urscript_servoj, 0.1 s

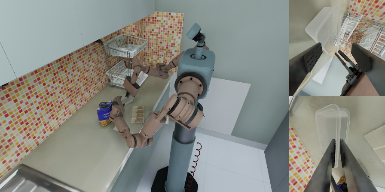R joints -43 103 54 -73 -2 106 146, 538 -109 93, 38 -13 -91, -86 32 -41, 9. L joints -117 -90 136 -69 -84 31 -39, 557 -41 83, 32 -92 -25, 39 -11 92, 65. Camera -70 995 951, 31 -76 -56, -93 -38 0
servoj([-0.7419, 1.7965, 0.9436, -1.2819, -0.0295, 1.8431, 2.5477]) # right
rq_move(226) # right
servoj([-2.0337, -1.5648, 2.3800, -1.1982, -1.4744, 0.5384, -0.6840]) # left
rq_move(53) # left

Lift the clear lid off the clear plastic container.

rq_move(239) # right
servoj([-2.0389, -1.5895, 2.3589, -1.1632, -1.4928, 0.5492, -0.6447]) # left
rq_move(74) # left
